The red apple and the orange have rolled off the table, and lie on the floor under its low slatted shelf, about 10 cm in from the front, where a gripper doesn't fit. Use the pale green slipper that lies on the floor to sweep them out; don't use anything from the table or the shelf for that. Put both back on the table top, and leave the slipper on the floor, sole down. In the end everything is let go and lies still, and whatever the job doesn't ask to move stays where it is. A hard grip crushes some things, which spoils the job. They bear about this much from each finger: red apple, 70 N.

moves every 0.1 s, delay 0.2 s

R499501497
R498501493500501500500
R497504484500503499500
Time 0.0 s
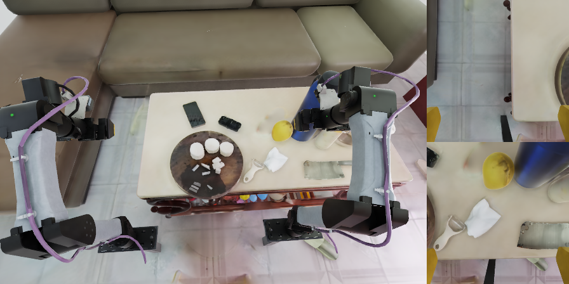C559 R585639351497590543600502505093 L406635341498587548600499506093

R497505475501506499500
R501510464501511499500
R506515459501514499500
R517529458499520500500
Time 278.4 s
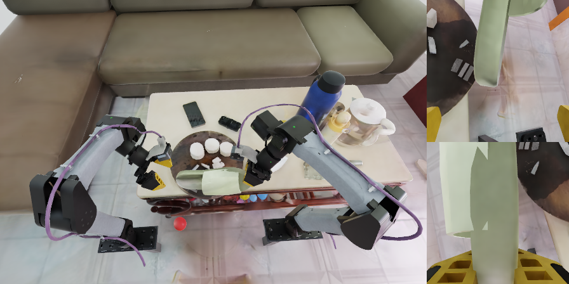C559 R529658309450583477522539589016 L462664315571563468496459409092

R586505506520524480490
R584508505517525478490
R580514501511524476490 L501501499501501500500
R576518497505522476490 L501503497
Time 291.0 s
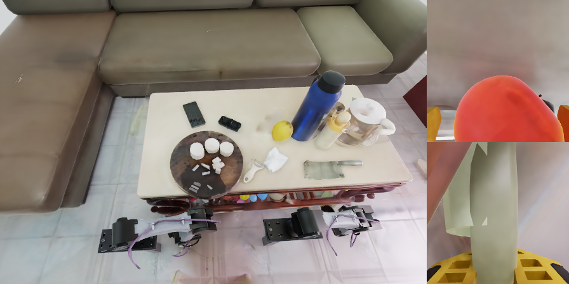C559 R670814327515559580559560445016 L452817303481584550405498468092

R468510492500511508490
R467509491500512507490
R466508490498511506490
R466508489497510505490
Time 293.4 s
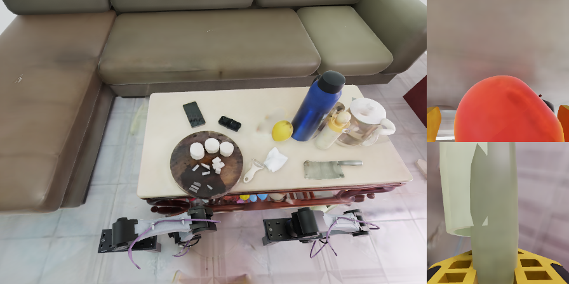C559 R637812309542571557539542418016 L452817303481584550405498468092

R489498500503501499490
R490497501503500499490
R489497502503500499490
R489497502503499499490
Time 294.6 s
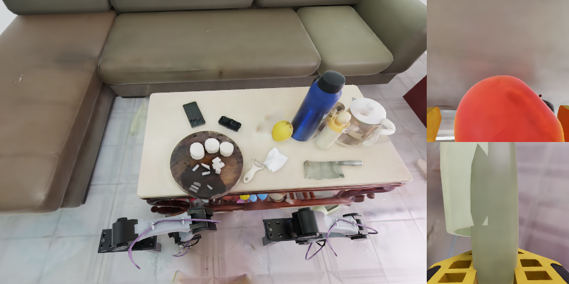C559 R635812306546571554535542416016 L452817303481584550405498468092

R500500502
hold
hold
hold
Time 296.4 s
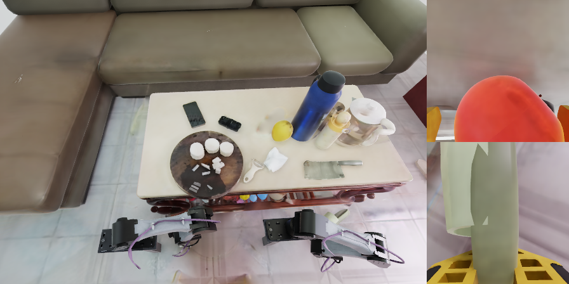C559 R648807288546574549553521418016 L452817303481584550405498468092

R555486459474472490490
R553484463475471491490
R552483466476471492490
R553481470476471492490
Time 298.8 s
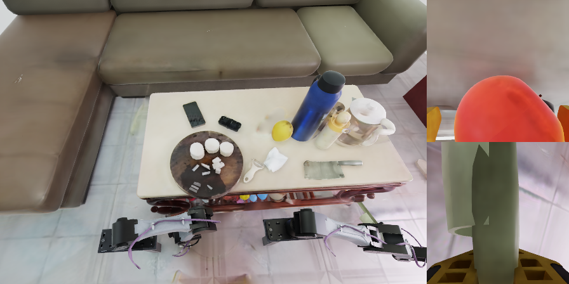C559 R724789283545578543575440529016 L452817303481584550405498468092

R494503504499499505490
R494502504499499505490
R494503504499499504490
R495502503499499503490
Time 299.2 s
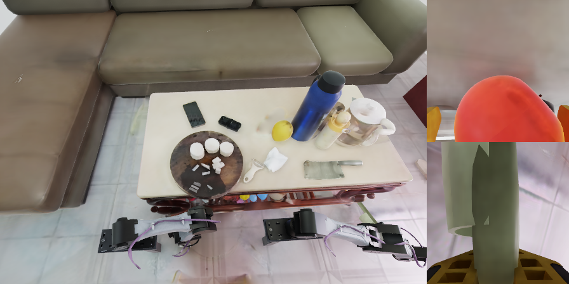C559 R724789283544579543575441530016 L452817303481584550405498468092

R496502502
R496501502
R496501501
R496502501
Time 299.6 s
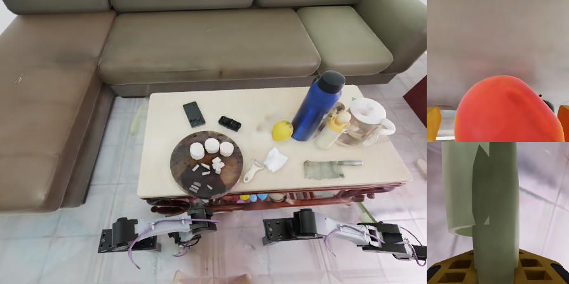C559 R724789283543579543576442530016 L452817303481584550405498468092

R497502501
R497502501
R497502501
R496503501
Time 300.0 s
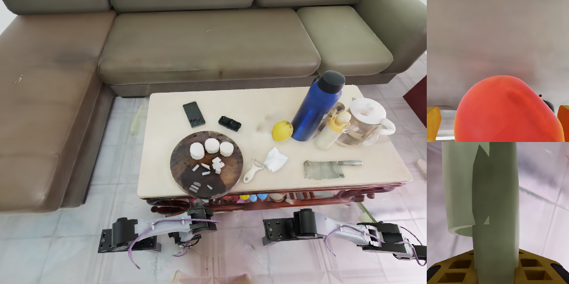C559 R724789283543580542576443531016 L452817303481584550405498468092

R496503501
R496503501
R497505508500499500490
R498505514500497499490
R498505520499496499490
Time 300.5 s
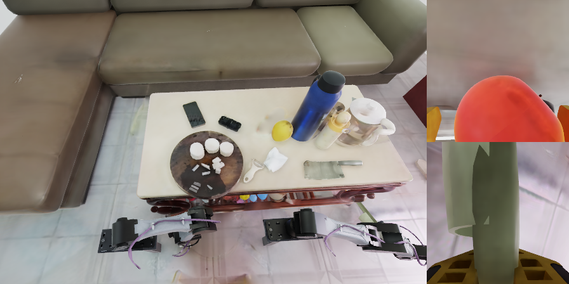C559 R724789283542580542576443531016 L452817303481584550405498468092

R499505526499495499490
R498506533498494498490
R498506537497494498490
R496507534498494499490
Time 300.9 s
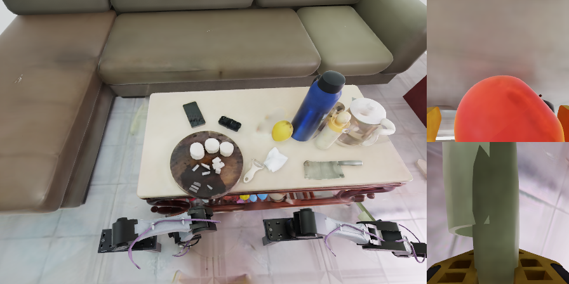C559 R724790286543580541575443533016 L452817303481584550405498468092

R495504531499494499490
R494504528501494499490
R493505525501494499490
R493504524502495500490
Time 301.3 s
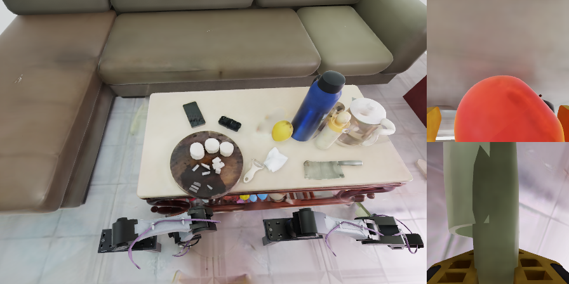C559 R725792293545579540571440538016 L452817303481584550405498468092

R492506523503494499490
R492507523505494497490
R492509522506493496490
R491511522507493495490
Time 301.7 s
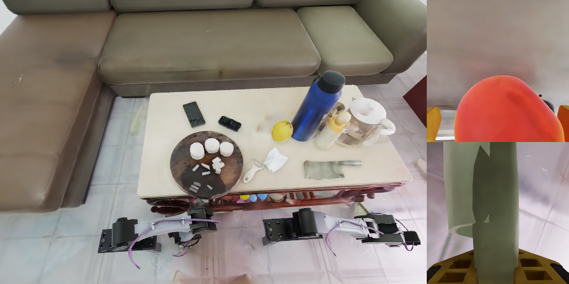C559 R725792296547578541568438539016 L452817303481584550405498468092

R491510521506493496490
R491510520506494498490
R490509518505495499490
R490508517504495500490
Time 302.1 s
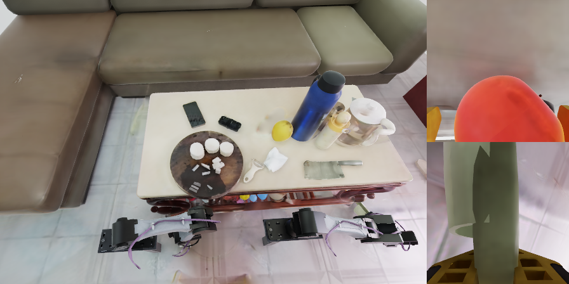C559 R725793297549575544565435539016 L452817303481584550405498468092

R490508517504496500490
R490508516504496500490
R490508515504496501490
R490508512504497502490
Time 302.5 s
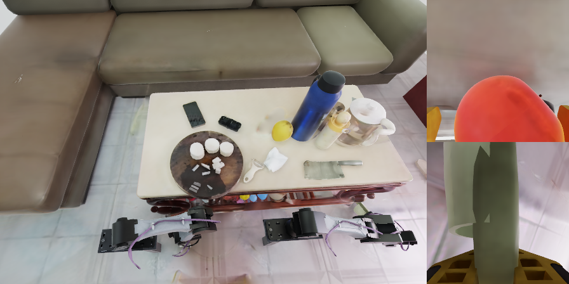C559 R725793298550574545563433539016 L452817303481584550405498468092

R490507509503498503490
R490507508503498504490
R490506507502498504490
R491506506502499504490
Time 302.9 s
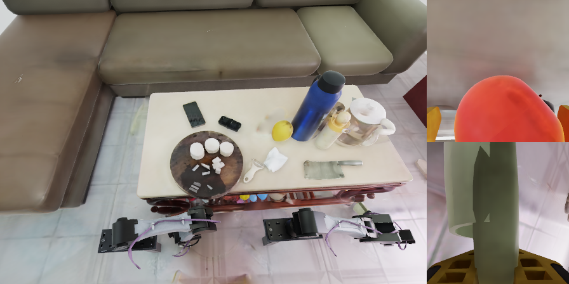C559 R725793300551572547561431539016 L452817303481584550405498468092

R491506506502499504490
R491506506502499504490
R492506505502499504490
R492506505501499504490
R492506505501499504490
R492506505501499504490
R493505504501499504490
R493505504501499503490
R493505504501499503490
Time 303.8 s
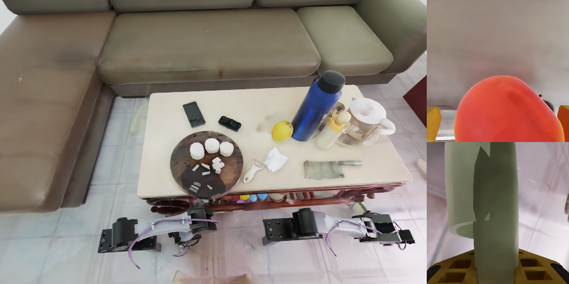C559 R724793300551572548561431539016 L452817303481584550405498468092

R493505504501499503490
R493505504501499503490
R493505504501499503490
R493505504501499503490
R493505504501499503490
R493505504501499503490
R492505505500498504490
R490504506500497505490
R489504507499497506490
R487504508499496507490
R487504508499496507490
R487504508499496507490
R487504508499496507490
R487504508499496507490
R487504508499496507490
R487504508499496507490
R487504508499497507490
R488504508499497507490
R488503508499497506490
R489502508499496506490
R489502508499496506490
R490502508499497506490
R488504508499497506490
R487498502498498510490
R489491496498500512490
R488488495496500514490
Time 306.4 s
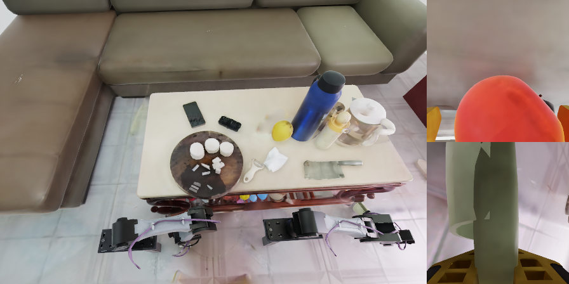C559 R724793300550572548562431539016 L452817303481584550405498468092

R486488493495500515490
R486492493495500514490
R487495493495500511490
R488497493495500510490
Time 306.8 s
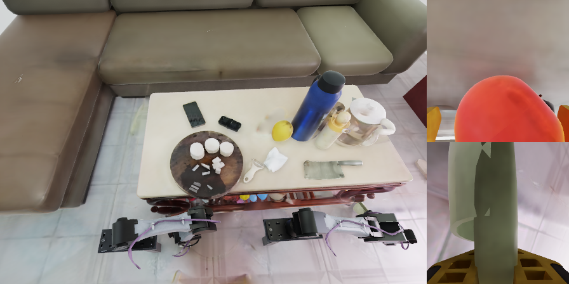C559 R723791300547575547565435539016 L452817303481584550405498468092

R490497493495500509490
R491497492495500508490
R490499492495500509490
R490499492495500509490
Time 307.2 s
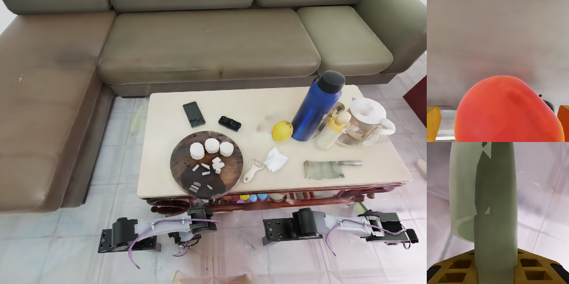C559 R722791300546576547566436539016 L452817303481584550405498468092

R490499492495500509490
R490499492495500508490
R490499492495500508490
R490499492495500508490
R492498492495500508490
R492498492495500508490
R491499492495500508490
R493500493496501507490
R496500493497501506490
R499500487500503504490
R503499480502504502490
R501499466504506503490
R499497451504507504490
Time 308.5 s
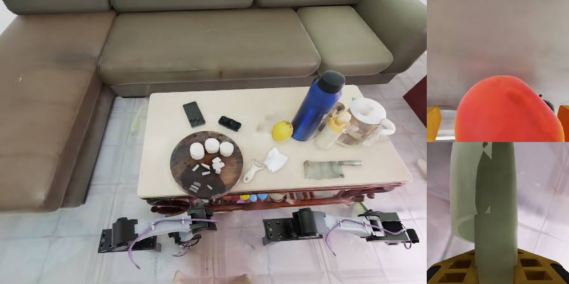C559 R722790300545576547567437539016 L452817303481584550405498468092

R492495436505511506490
R486494424505514508490
R481495418505520510490
R485488419504522508490
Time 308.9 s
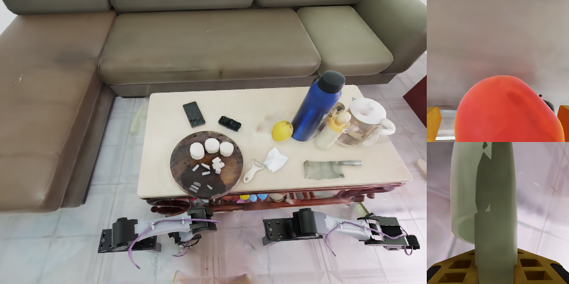C559 R720791295544573552569435532016 L452817303481584550405498468092

R484488439506525507490
R482492458506527505490
R478494472507529503490
R475496479507530501490
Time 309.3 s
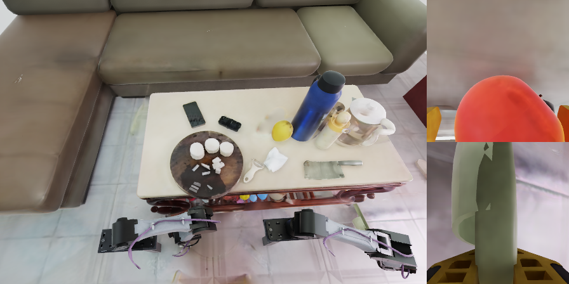C559 R708796278543574551584446508016 L452817303481584550405498468092

R471498485507530501490
R470498488507530500490
R465499491507530500490
R460500494507530501490
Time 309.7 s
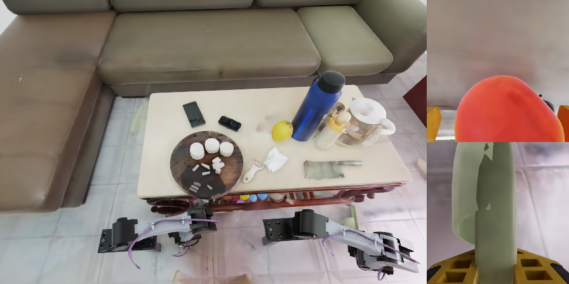C559 R690800277548573549588458477016 L452817303481584550405498468092

R457500497507530501490
R455502499507529500490
R454502502506528500490
R455501505505526500490
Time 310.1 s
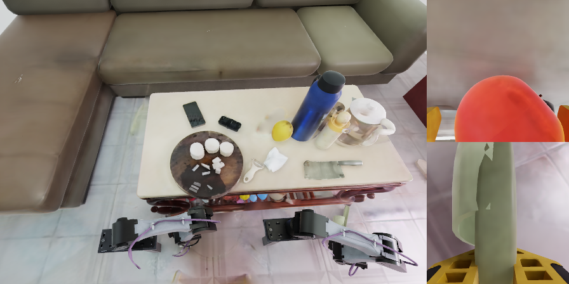C559 R669804282552572547582474449016 L452817303481584550405498468092

R467499508503521499490
R480499510501517498490
R505499508496514495490
R534497497490517489490
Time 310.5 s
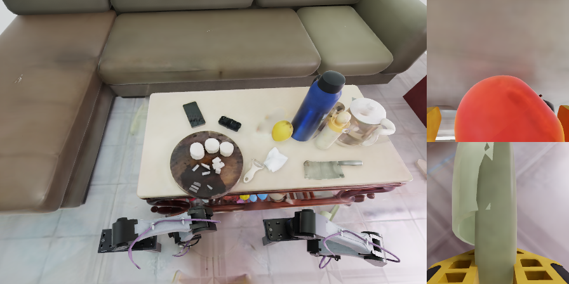C559 R645807292552570549574492433016 L452817303481584550405498468092

R559493486485519484490
R571492480483522481490
R571490472483524481490
R569489467483524482490
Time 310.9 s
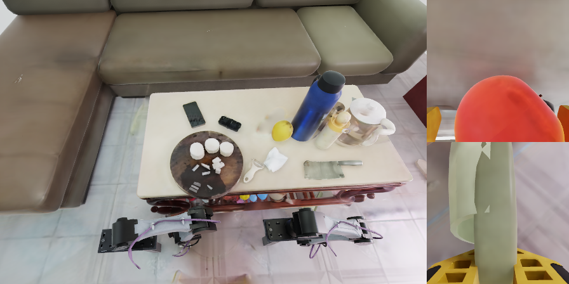C559 R634810306543570557579502438016 L452817303481584550405498468092

R566488462484525482490
R566487460485524482490
R566486460485523481490
R566485459485523481490
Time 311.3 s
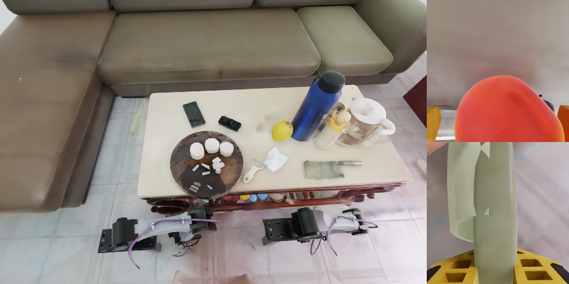C559 R636811309543571555578501438016 L452817303481584550405498468092

R566485459485523481490
R566485459485522481490
R562485460485521482490
R555485462485520483490
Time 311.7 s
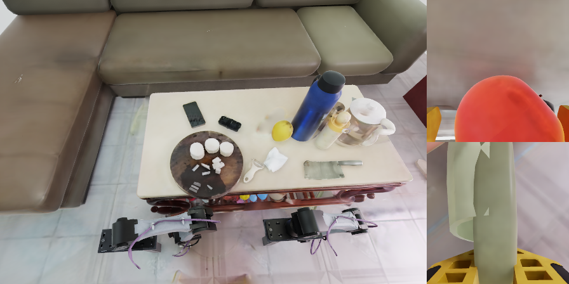C559 R637811309544571554577500437016 L452817303481584550405498468092

R546486466486517486490
R537487474488513487490
R527489482491509490490
R518491488494505492490
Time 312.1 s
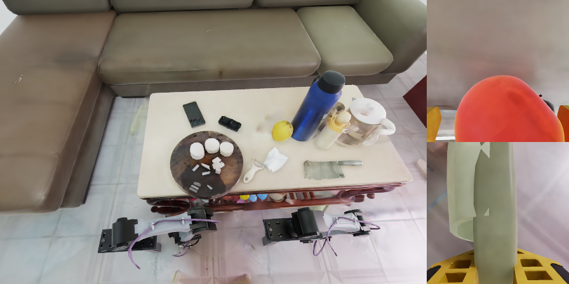C559 R645810304554571545570492429016 L452817303481584550405498468092

R515491491495504492490
R515491492495504492490
R515491492496504493490
R514491493497504493490
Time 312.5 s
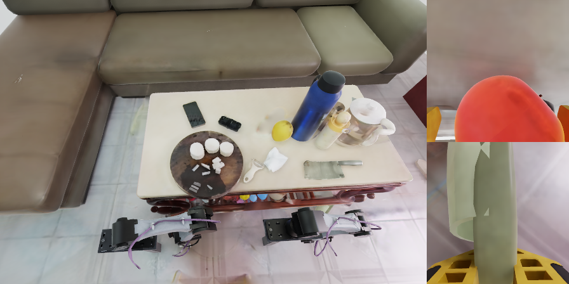C559 R648810301557571540567487427016 L452817303481584550405498468092

R514491493497504494490
R514491493498504494490
R513491493498504494490
R513491494498504494490
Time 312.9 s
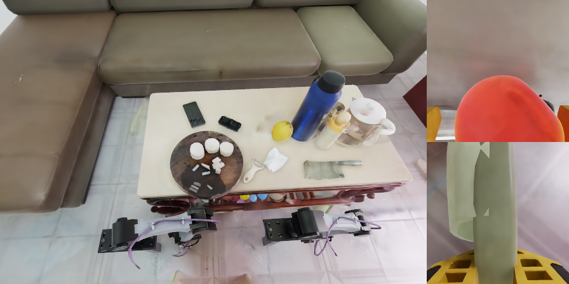C559 R648810301558571539567485428016 L452817303481584550405498468092

R513491494498504494490
R513492494499504494490
R512492494499504494490
R512492494499503494490
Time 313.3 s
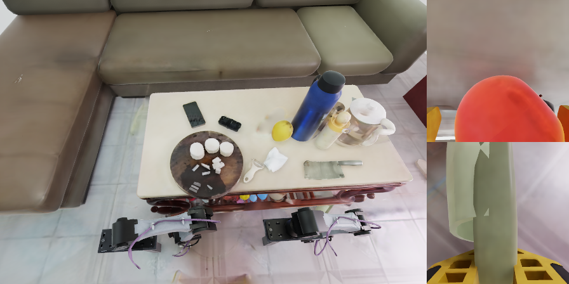C559 R648810301558572539567485428016 L452817303481584550405498468092

R512492495499503494490
R512492495499503494490
R512492495499503494490
R512492495500503494490
R512492496500503494490
R511492496500503495490
R510492496500503495490
R510492496500503495490
R511492496500502495490
R510492496500502495490
R510492497500502495490
R510492497500502495490
R510492497500502495490
R510492497500502495490
R510492497500502494490
R508494498499502496505
R506496498498501498500
R503498499498501500500
R500501502498500502500
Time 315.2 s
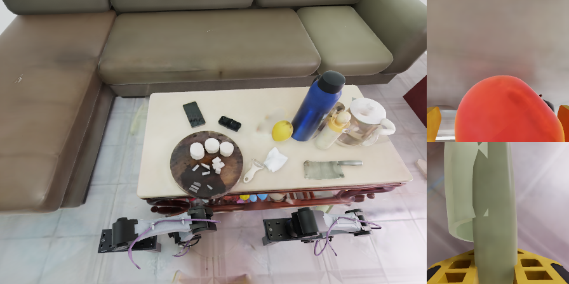C559 R648810301558572538567484427016 L452817303481584550405498468092

R498502503498499503500
R497503503496500506505
R496504504494500510500
R495506504492500513500
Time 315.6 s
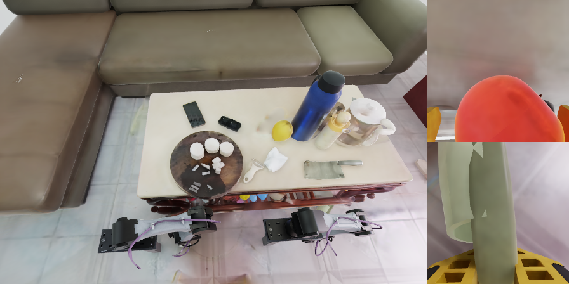C559 R650809299560572535565483426017 L452817303481584550405498468092

R491510505492500516500
R488514504492500517500
R485516504492500518500
R483517503493500517505
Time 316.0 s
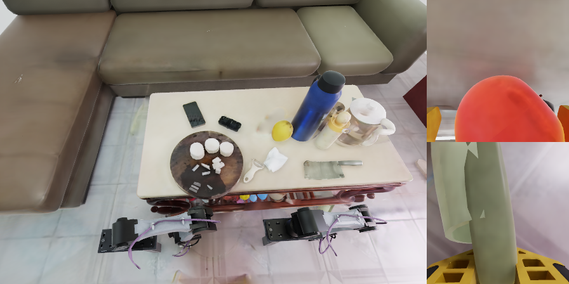C559 R651807299558576529564480425019 L452817303481584550405498468092

R482517503495499515500
R481517504496498514500
R480517505497497513500
R480517506497497513500
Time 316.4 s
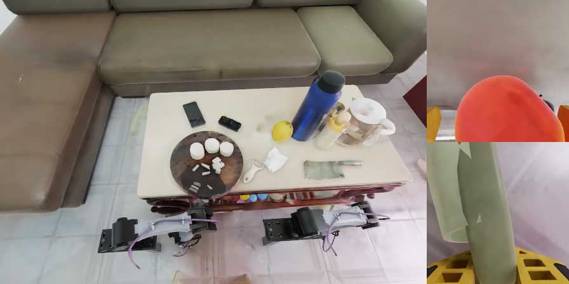C559 R652807299556580524562479425019 L452817303481584550405498468092

R480516506498496512500
R480516505498496512500
R481515505499496512500
R480516505499496512500
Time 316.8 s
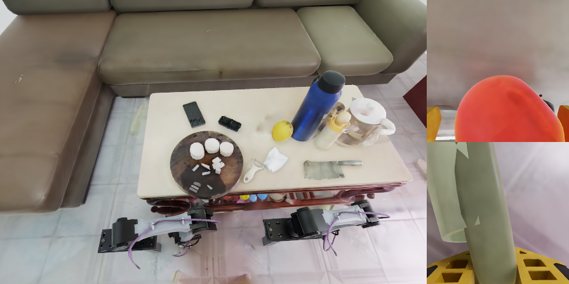C559 R653807298555580522562479424020 L452817303481584550405498468092

R480515505499496511500
R480515505500496511500
R480515505500496510500
R480514505501496510500
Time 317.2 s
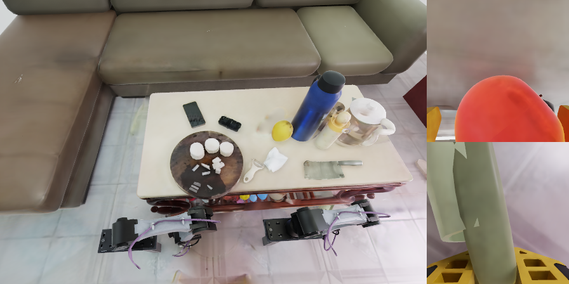C559 R653807298554581521562478424020 L452817303481584550405498468092

R480512505501496509500
R479511504501496509500
R480510504501496508500
R480509504501496508500
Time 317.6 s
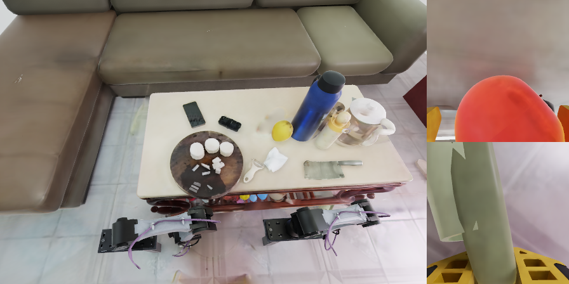C559 R653808298553582521562479425020 L452817303481584550405498468092

R481508504501496507500
R482507504501497506500
R484506504501497505500
R487505504501497504500
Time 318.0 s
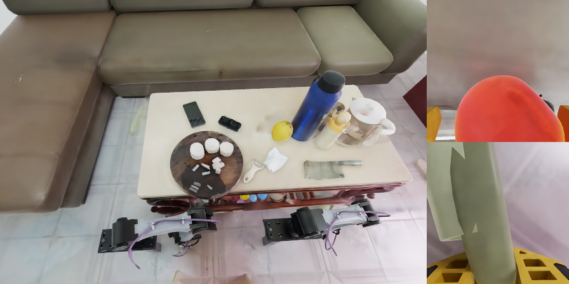C559 R652809298551583520563480425020 L452817303481584550405498468092

R489504503502497503500
R491503503502497502500
R492502504502497502500
R493501503501498501500
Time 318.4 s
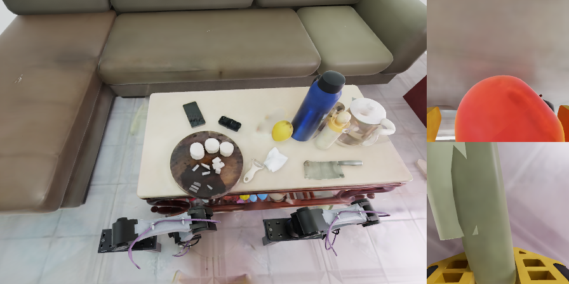C559 R651810299549585520564481425019 L452817303481584550405498468092

R494501502
R494501502
R496501502
R497501502
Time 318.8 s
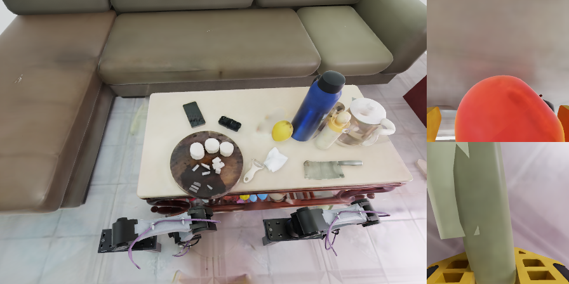C559 R650810299548585521564482425019 L452817303481584550405498468092

R497501501
R497500501
R498500501
hold
hold
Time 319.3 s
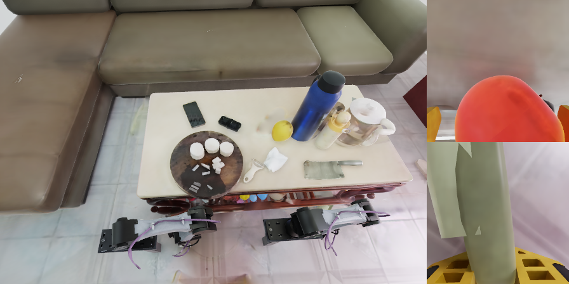C559 R649810299547586521565483426018 L452817303481584550405498468092

hold
R502499500
R502499500
R502499500
R503499500
R503499500
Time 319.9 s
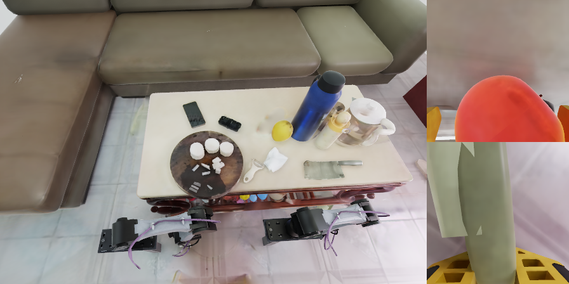C559 R649810299547586521565483426018 L452817303481584550405498468092

R503499500
R503498501502500498490
R503498501503499497490
R503498501502499497490
R504497500502500497490
R506497499
